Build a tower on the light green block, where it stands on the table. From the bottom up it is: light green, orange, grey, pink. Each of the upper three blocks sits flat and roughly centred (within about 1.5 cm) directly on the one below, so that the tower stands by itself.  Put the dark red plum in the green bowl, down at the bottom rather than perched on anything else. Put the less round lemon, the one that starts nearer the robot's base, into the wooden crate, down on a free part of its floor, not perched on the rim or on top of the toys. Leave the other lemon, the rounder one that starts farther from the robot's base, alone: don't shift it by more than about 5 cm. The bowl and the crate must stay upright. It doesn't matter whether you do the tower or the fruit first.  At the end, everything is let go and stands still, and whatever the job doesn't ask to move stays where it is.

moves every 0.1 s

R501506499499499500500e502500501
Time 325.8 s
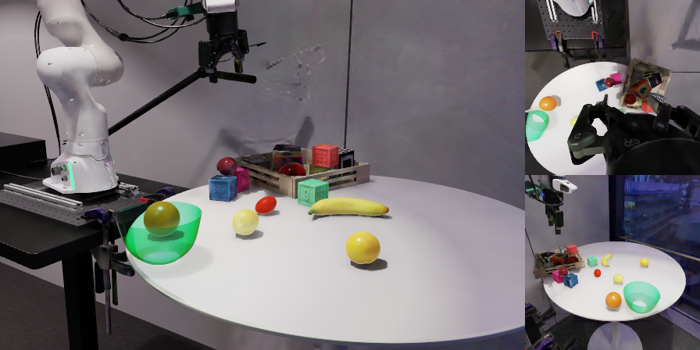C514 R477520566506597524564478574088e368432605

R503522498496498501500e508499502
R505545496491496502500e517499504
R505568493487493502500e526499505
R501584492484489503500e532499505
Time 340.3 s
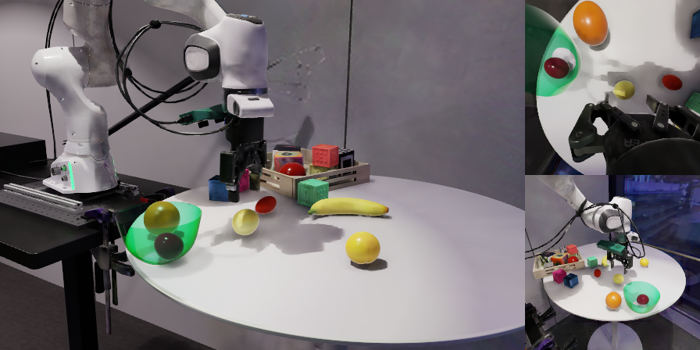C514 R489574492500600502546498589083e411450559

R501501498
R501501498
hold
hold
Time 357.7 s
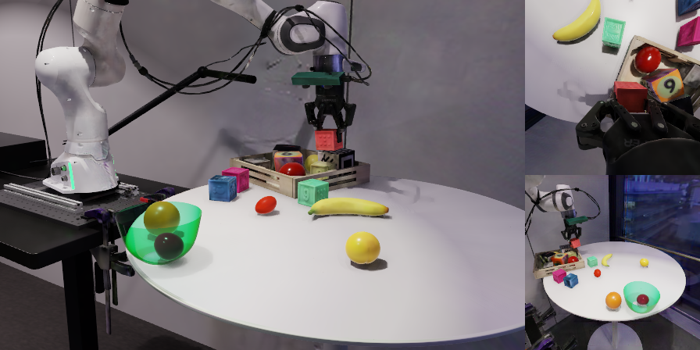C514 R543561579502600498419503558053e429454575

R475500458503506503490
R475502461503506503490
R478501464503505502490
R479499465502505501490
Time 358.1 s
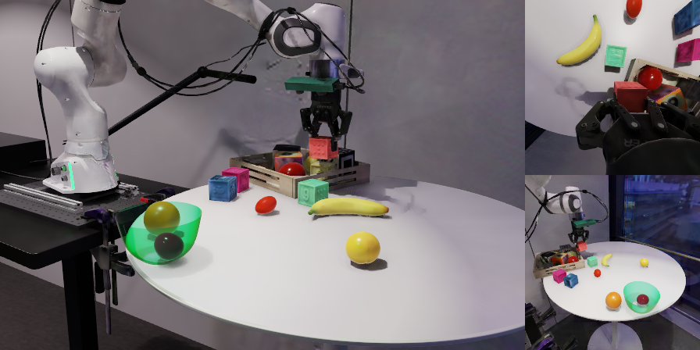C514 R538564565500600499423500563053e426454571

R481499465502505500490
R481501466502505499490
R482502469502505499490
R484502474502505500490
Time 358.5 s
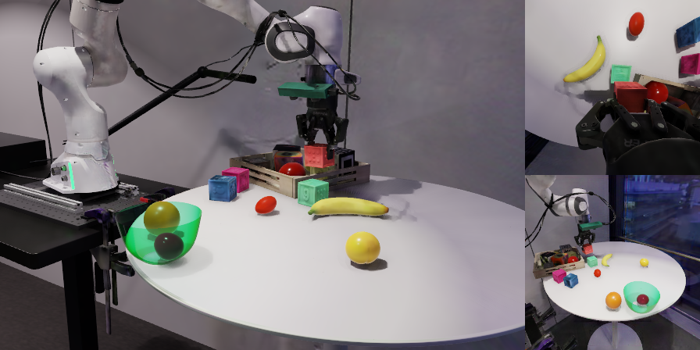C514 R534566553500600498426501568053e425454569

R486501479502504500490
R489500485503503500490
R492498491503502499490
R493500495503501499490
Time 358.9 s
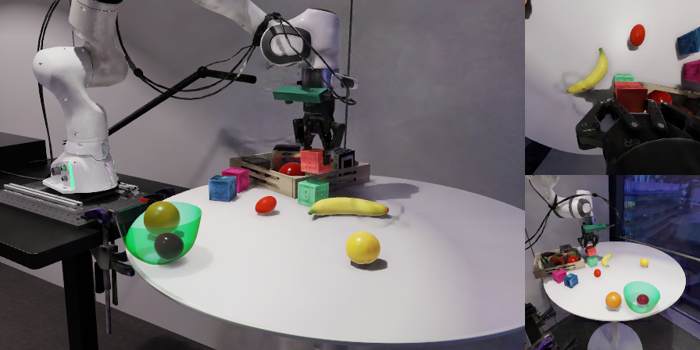C514 R531568547499600498429501570053e424454567

R494501497503501499490
R495503499503500499490
R495504499503500499490
R496504498503500499490
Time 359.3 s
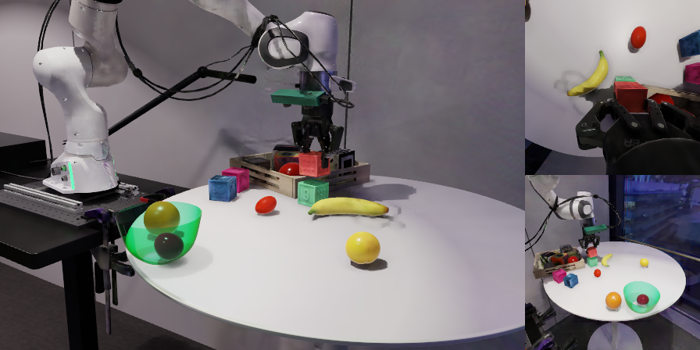C514 R530570545500600498429501571053e423454567

R496505498503500500490
R497503499503500500490
R499501500503500499490
R500500502503500499490
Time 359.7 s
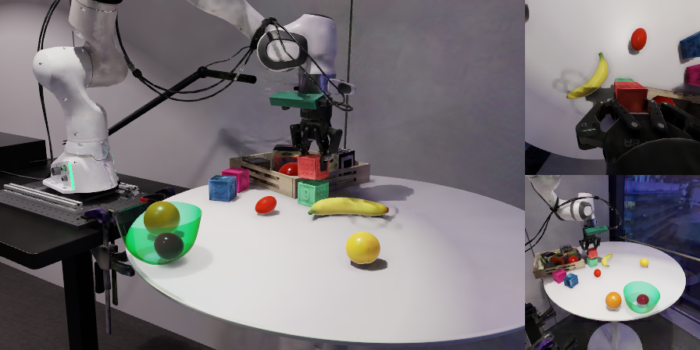C514 R530571544499600498429501571053e424454566

R500499502503500499490
R499499502
R499499502
R499499502
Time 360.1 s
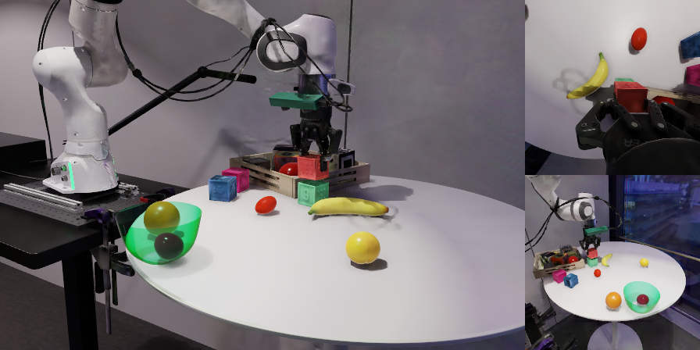C514 R530571544500600499429501571053e423454566

R500499503
R500499503
R500499503
R500499502
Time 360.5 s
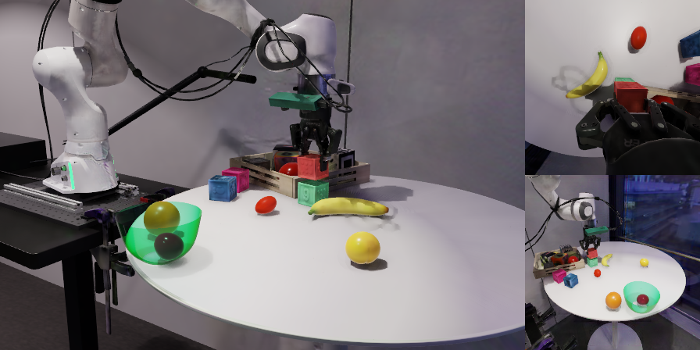C514 R530571545500600501429500571053e423454566

hold
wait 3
R502505499
R505510499
R505512499
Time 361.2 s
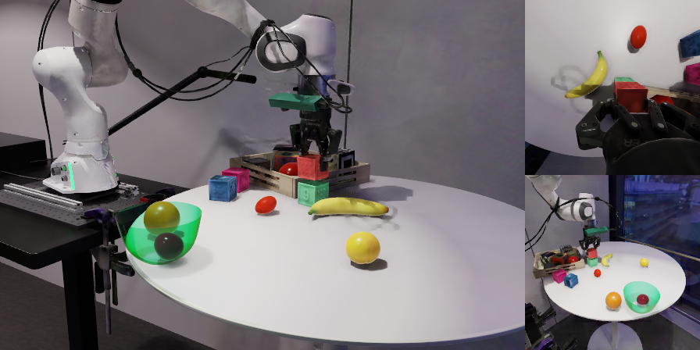C514 R530571545500600501429499571053e423454565

R505513499
R505510498499500500522
R505507497499500500522
R505504496498500500522
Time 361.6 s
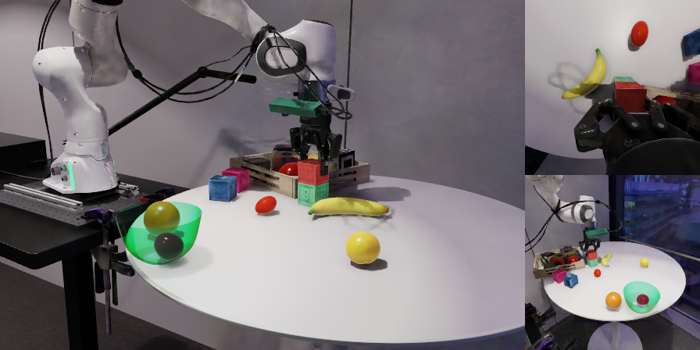C514 R530574546500600502429499571064e424455564

R504502496498500500515
R502491496498500500505
R500480497
R498470500
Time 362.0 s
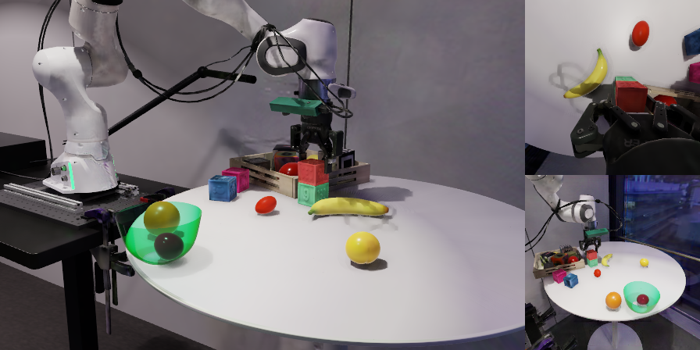C514 R531572545501600502429500571075e424455565

R495462503
R485464516499502502500
R476469526499503503500
R468480536500505504508
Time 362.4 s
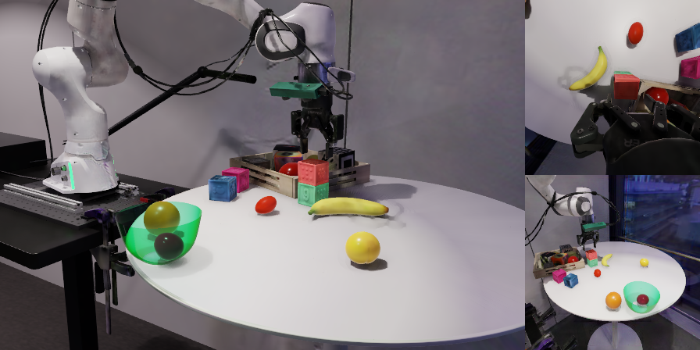C514 R531564549503600502430501571075e420451568

R462488542499506504508
R461493541499507503507
R462496539498507502500
R465497537498508501500
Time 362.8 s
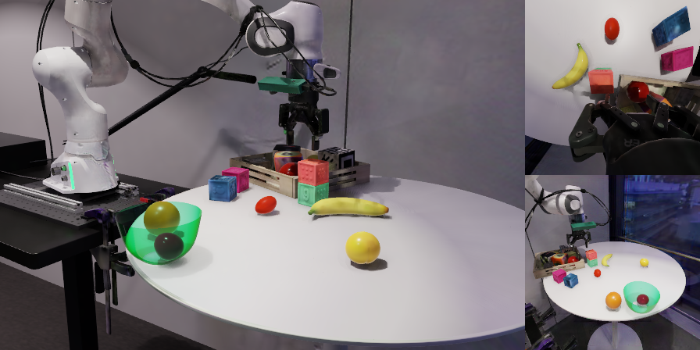C514 R523563562500600503433498574083e416445575

R466498537498508501500
R466498539498508500500
R469497536498507500500
R469497537497507500500
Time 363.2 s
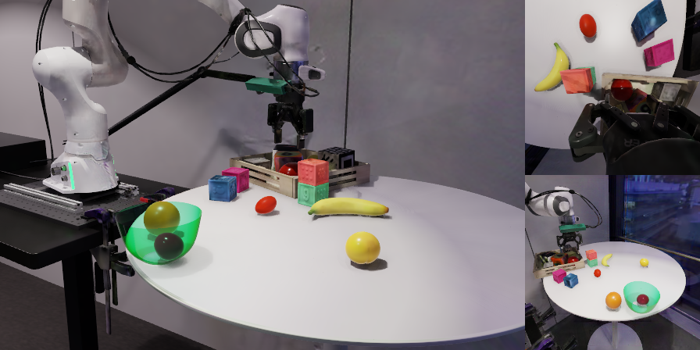C514 R515564574500600503437497577083e411441581

R469496538497508500500
R470496538497508499500
R469497539497508499500
R469497539497508499500
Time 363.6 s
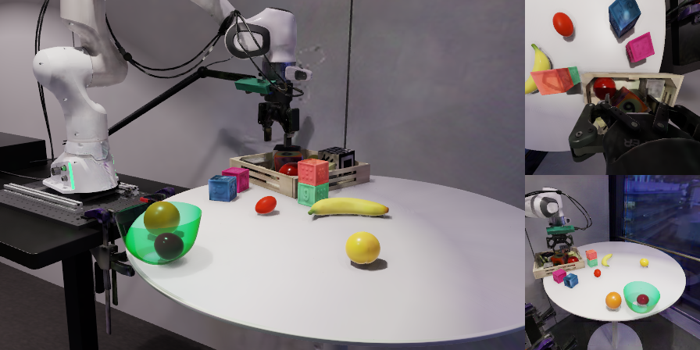C514 R508565586499600503441497581083e407438587

R470497536497507499500
R472500534497507499500
R475503529497507499500
R478504525497506499500
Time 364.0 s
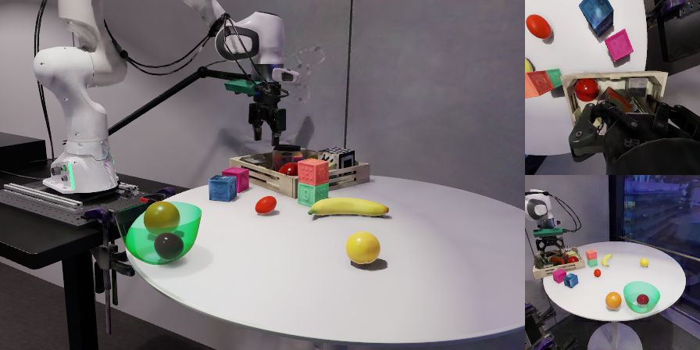C514 R501567596499600502445498584083e403436593

R482504521498506499500
R486502517498505499500
R490499512498504499500
R493500508498504499500
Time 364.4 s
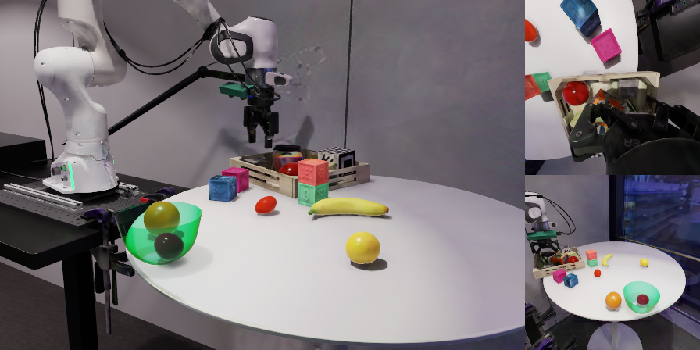C514 R497570601499600502448498585083e401435595

R495501506498503499500
R496502506498503499500
R496503506498502499500
R497504506
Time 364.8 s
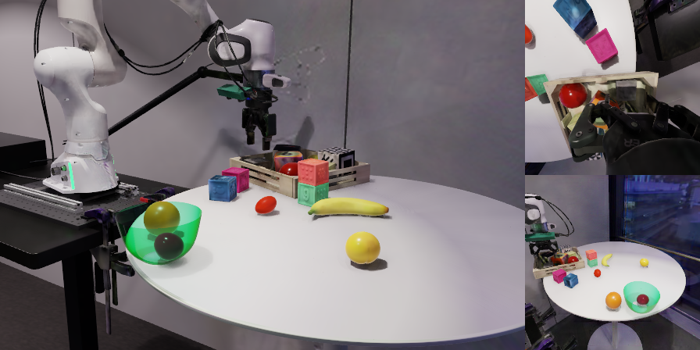C514 R496571603499600502449498586083e401435596

R497506506
R499504504
R500502503
R502501502
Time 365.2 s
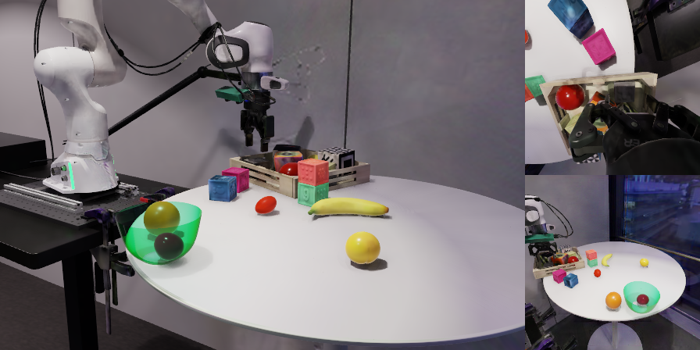C514 R495572603500600502449498586083e401435596

R502500502
R502500502
R502500502
R502500502
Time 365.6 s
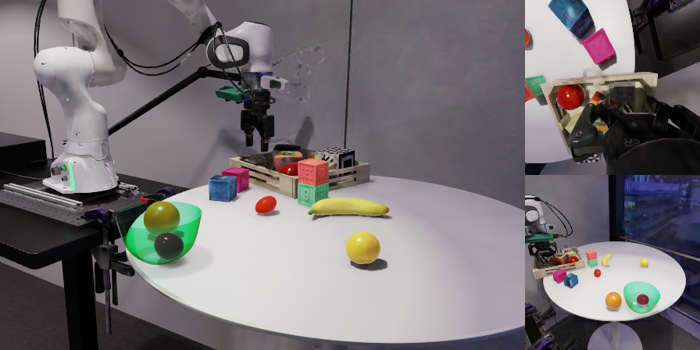C514 R495572603500600501449499586083e401435596

R502500502
R501500500
hold
hold
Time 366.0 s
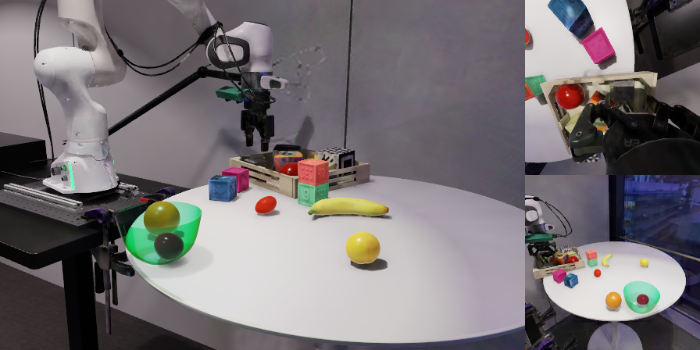C514 R495573604500600500450500586083e402435596

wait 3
R503511498
R505523498
R505529499
R503531502
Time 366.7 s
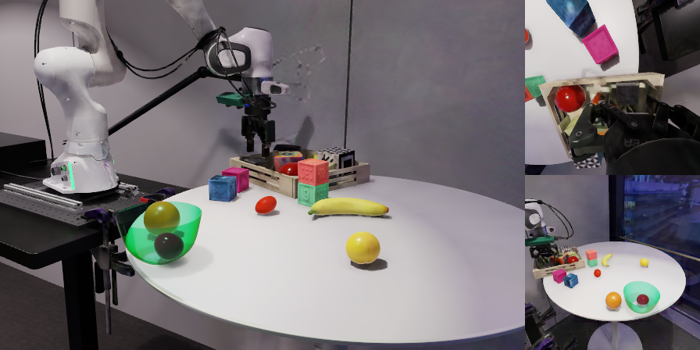C514 R496578603501600499449501586083e405437593

R502526503
R503519504
R503512503
R503507503
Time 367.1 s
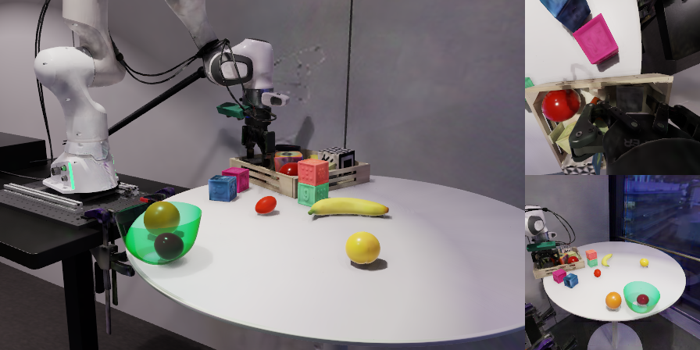C514 R495584603500600500450500586083e410439589

R503503502500501500460
R502501501500501500460
R502500501500501500460
R501499500500500500460
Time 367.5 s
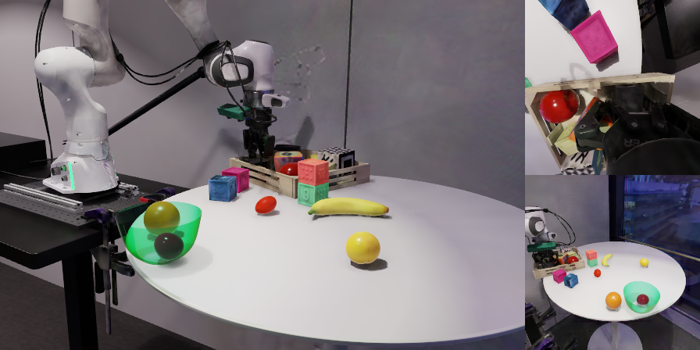C514 R496585603500600501450499587057e411440588

R501499500500500500460
R501499500500500500460
R500494503500500500460
R499488505500500500460
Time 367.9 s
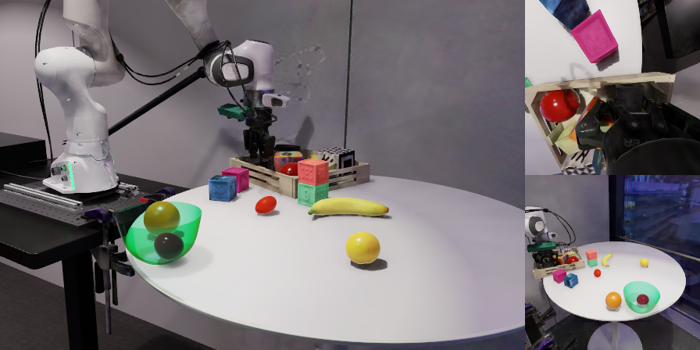C514 R496584603500600501450499587055e411440588

R499478506
R497468505
R495459502
R492453498
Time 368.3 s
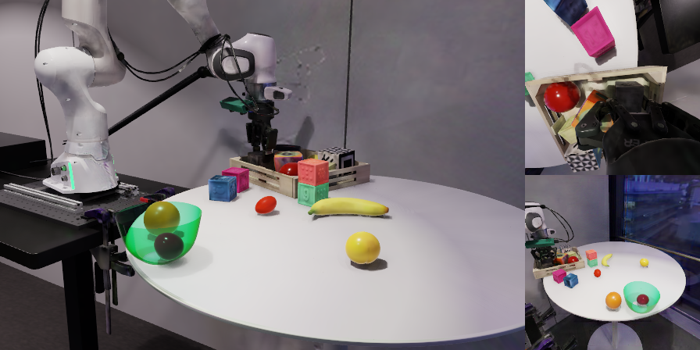C514 R498578606502600502451499587055e408438591

R490449496
R489448495
R490452493
R491456491
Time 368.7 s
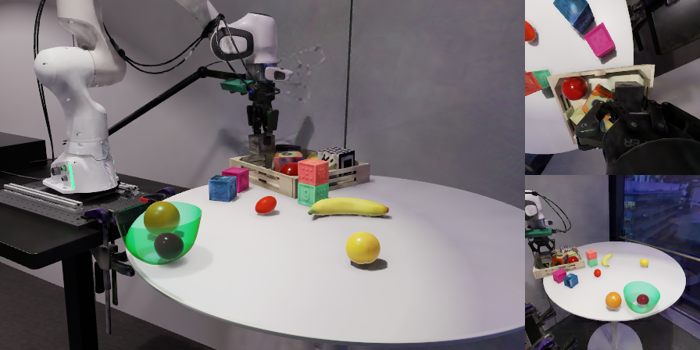C514 R499567606502600501451500587055e400435598

R498466480499497502490
R505473470500496502490
R510479462501496502490
R514485457501495503490
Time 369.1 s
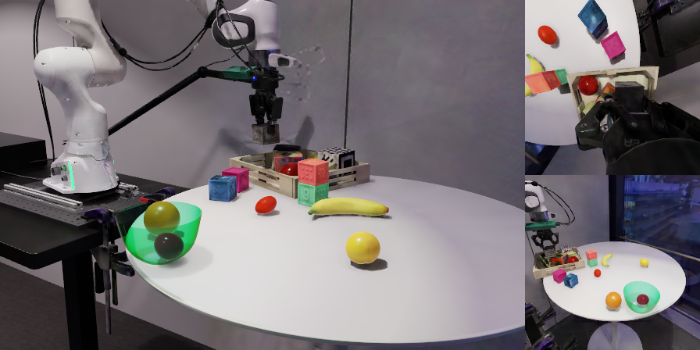C514 R502557597503600499449502586055e396434599

R517489456501495503490
R518493459502494503490
R520495461502494503490
R521496461502493504490
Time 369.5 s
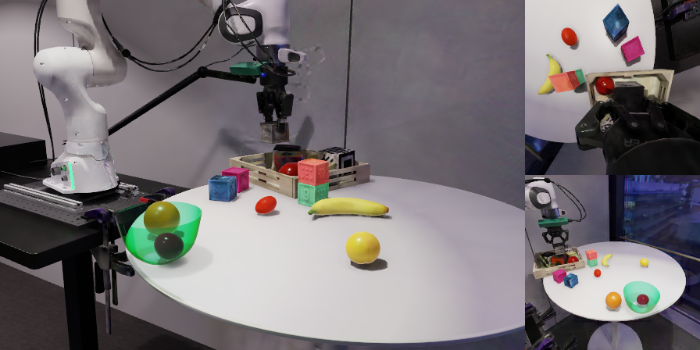C514 R508555584503600499446503584055e400435594

R521495460502493504490
R522495460502493504490
R523495459502494503490
R523495459502494503490
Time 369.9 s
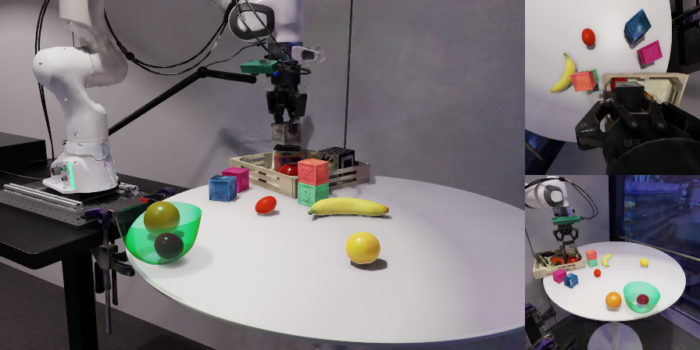C514 R515553572503600499443503582055e405437587

R522495461502494503490
R522495462502493503490
R522494462502493503490
R521496463502493503490
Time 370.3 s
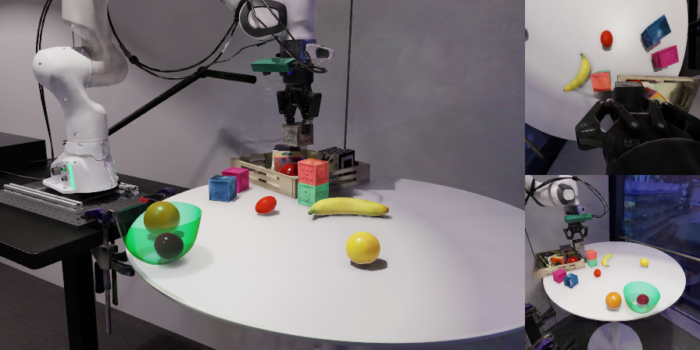C514 R522552560502600498440503580055e411441580

R519498466502494503490
R517500470503494503490
R514501476503495502490
R511500481503495502490
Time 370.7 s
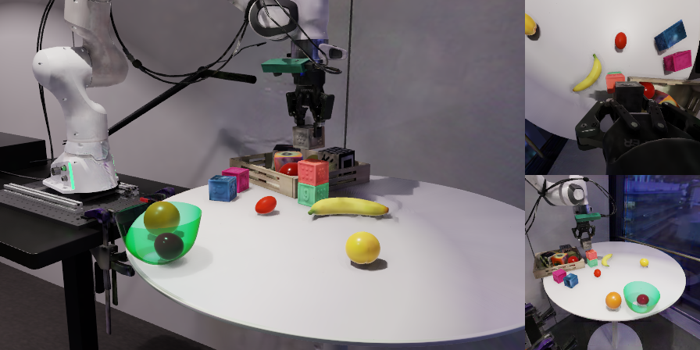C514 R527552551502600499437502578055e415445574

R508499485502496502490
R504498489502496503490
R502500492502497503490
R501502494502497502490
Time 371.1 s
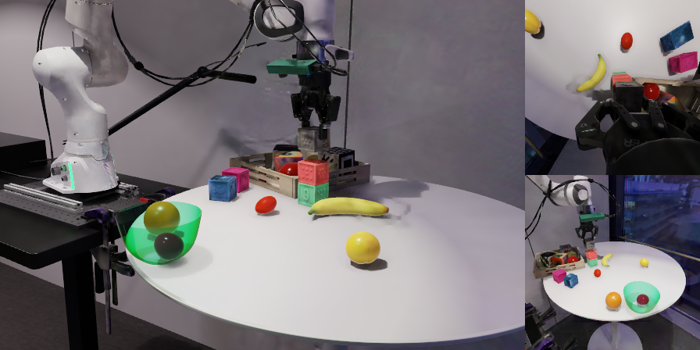C514 R530552547502600499436502577055e418447572

R500504494501497502490
R500506494501497502490
R500506494501497502490
R500504496501497502490
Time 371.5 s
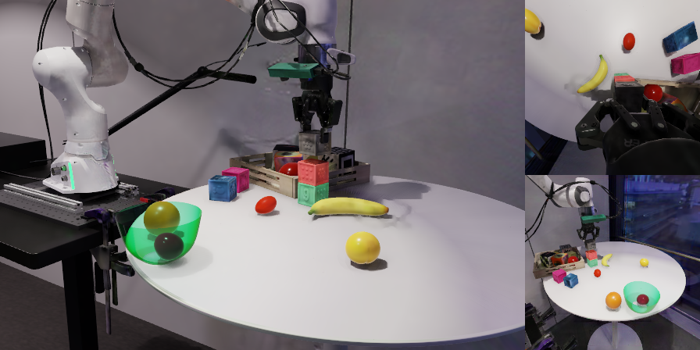C514 R530555546501600499436501577055e419449570

R500501498501497501490
R499499499501497501490
R499498500501497501490
R499498500501497501490
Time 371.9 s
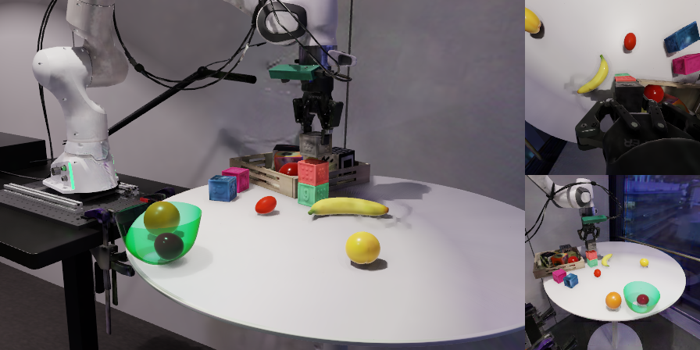C514 R531555545501600499436501577055e419449570

R498498500501497501490
R498498500
R498499500
R498499501
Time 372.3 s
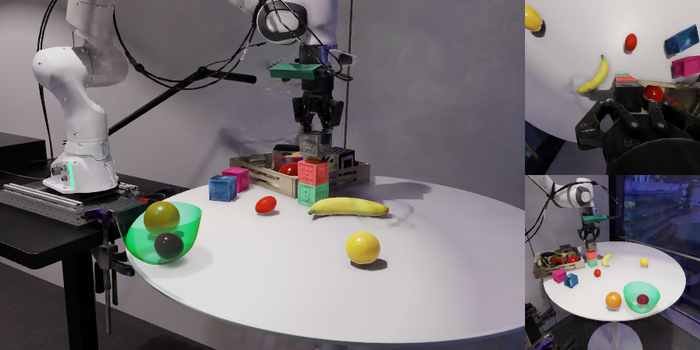C514 R530555545501600499434501575055e419449570

hold
hold
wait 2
R501505500
R502510499501499500490
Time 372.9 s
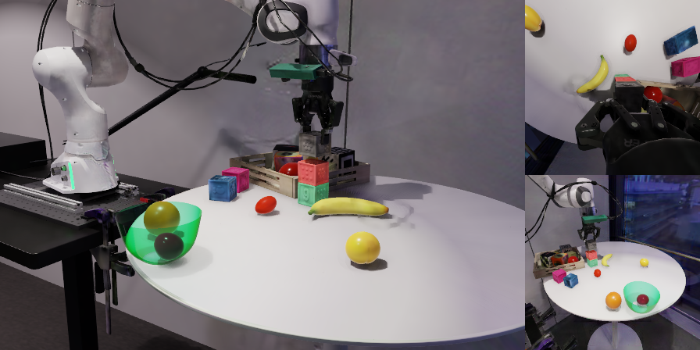C514 R530555545500600500434500575054e419449570

R502512499
R503512499
R503508499500500499522
R504505499500500499522
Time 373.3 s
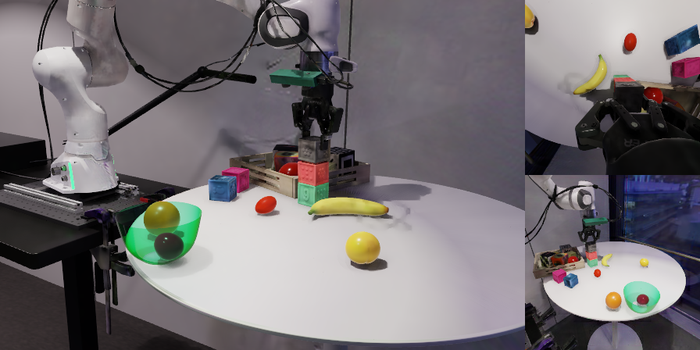C514 R530558545499600501433498574058e420451568

R504502498499500498522
R503501498499500498515
R501489499499500498505
R499477500
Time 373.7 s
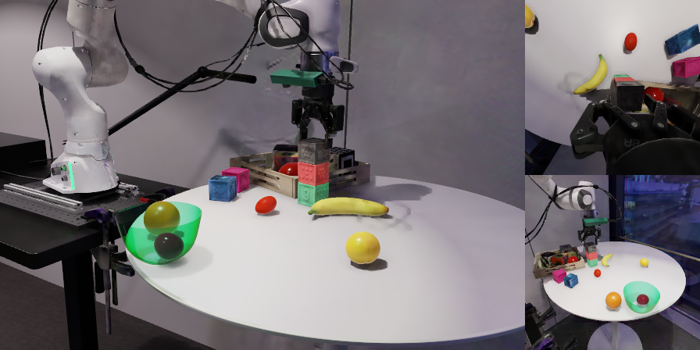C514 R530558545499600502433498575077e421451568

R495466502499499499500
R489458505499498500500
R476463513500496500506
R465471520500495500506
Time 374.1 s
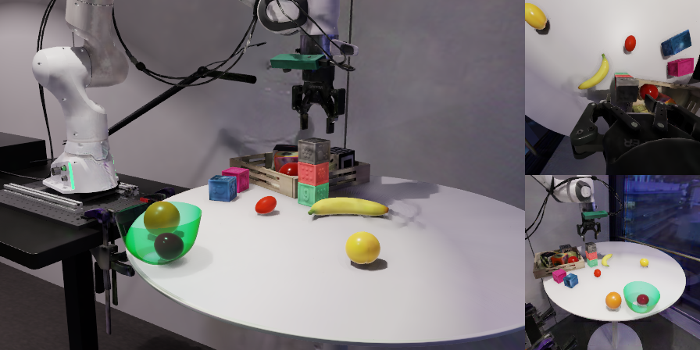C514 R530548546501600501431500572080e417448571

R455487525500494501505
R447500528499494501500
R448507526498494501500
R449513525498494499500
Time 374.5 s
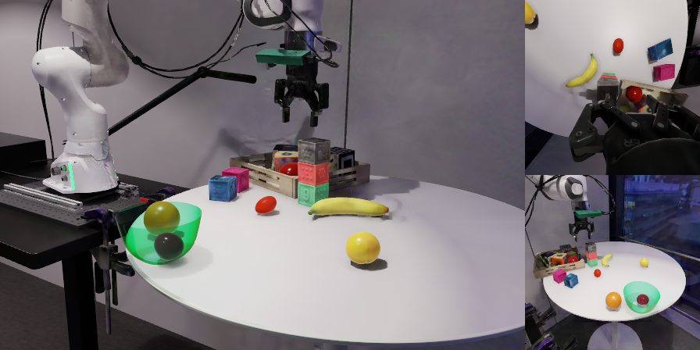C514 R519547554498600503426497567083e410442577

R450516523498494498500
R452516521498495498500
R453516519497495497500
R455516518497495497500
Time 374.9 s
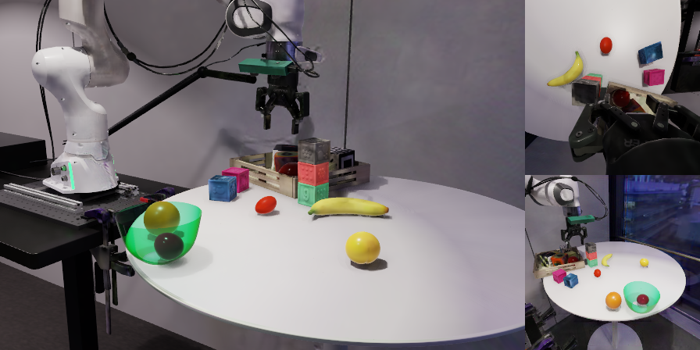C514 R509553561497600503421496562083e404437584

R454516519497495497500
R453517520497495497500
R457515517497495497500
R457516517497495497500
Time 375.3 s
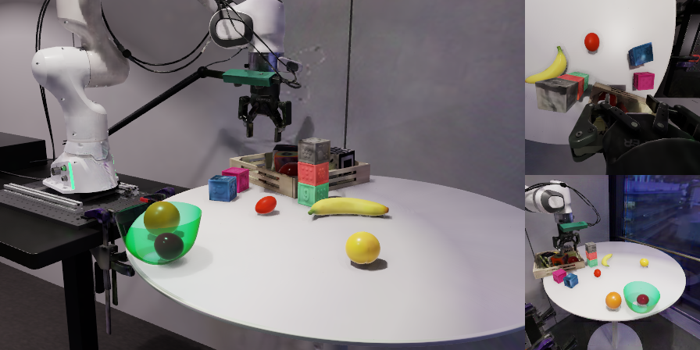C514 R498560568497600503417496556083e399435591

R457518516497495497500
R459518516497495497500
R465515513497496497500
R472514510496497496500
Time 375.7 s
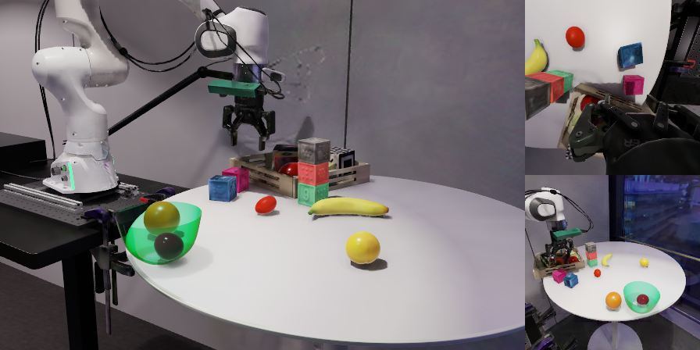C514 R488566573497600503414495551083e395434596

R478512507497497496500
R482512506497498496500
R485510504497498497500
R488508503497499497500
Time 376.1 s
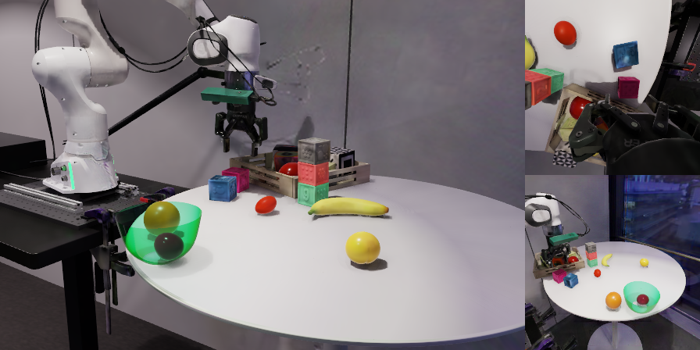C514 R483571575497600503412496548083e394433598

R490506502498499497500
R491504501498500497500
R493505501498500497500
R494505501498500497500
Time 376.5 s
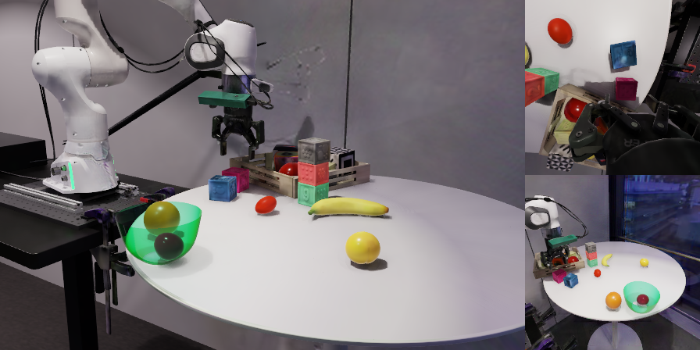C514 R482573576497600502412496547083e394433598

R495507501498500497500
R497505500498501497500
R498503499498501497500
R499502499498501497500
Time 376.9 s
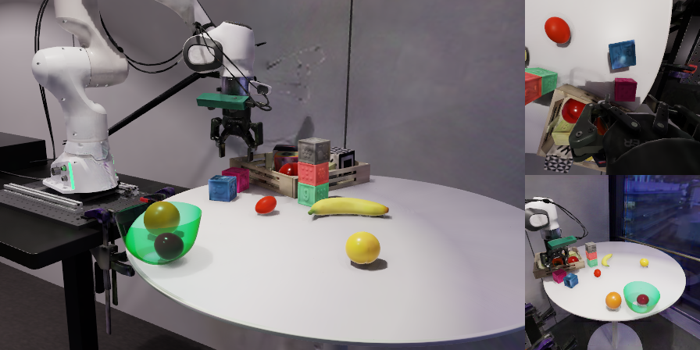C514 R481574576498600502412497547083e394433598

R499502499498501497500
R499501499498501498500
R498501499
hold
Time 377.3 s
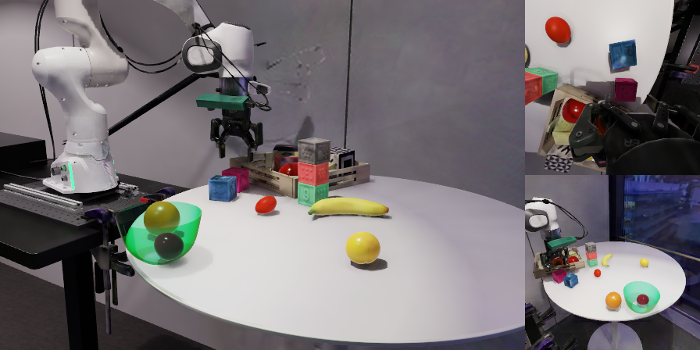C514 R481574576499600502412498547083e394433598

hold
hold
R499498499
R499497498
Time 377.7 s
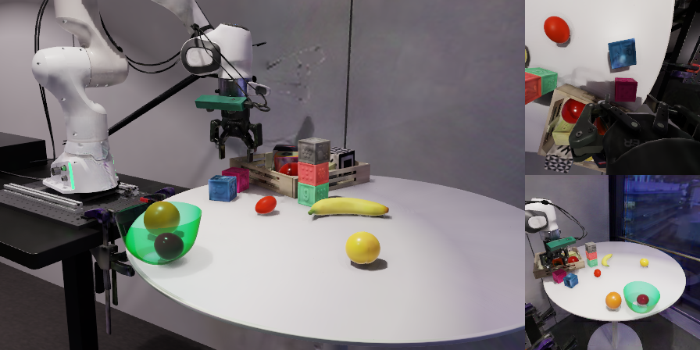C514 R481575577500600501412499547083e394433598

R499497498
R499498498
R499499498
hold
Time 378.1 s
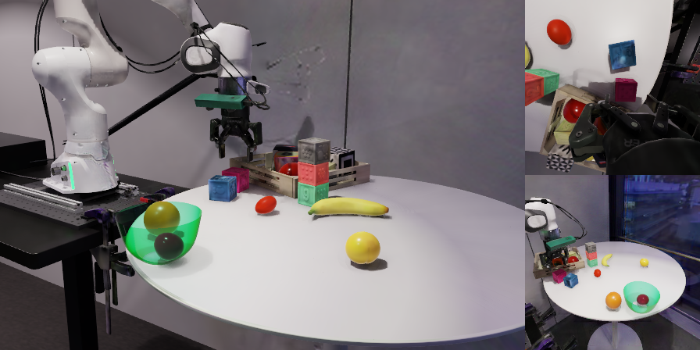C514 R481574576500600500412500548083e394433599

hold
hold
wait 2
R501514500
R503528500
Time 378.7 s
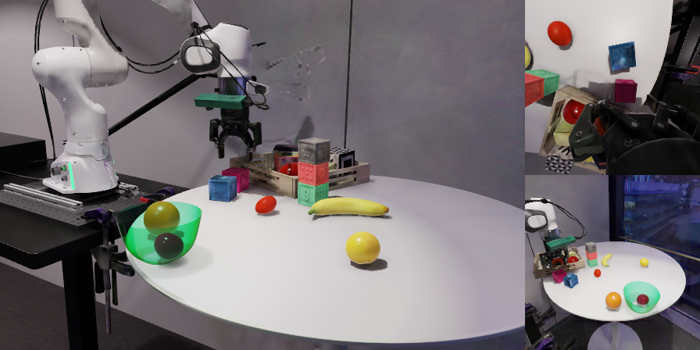C514 R480575576499600499412500547083e394433598

R504535500
R505539502503500499500
R506534502504500499500
R506528502504500499500
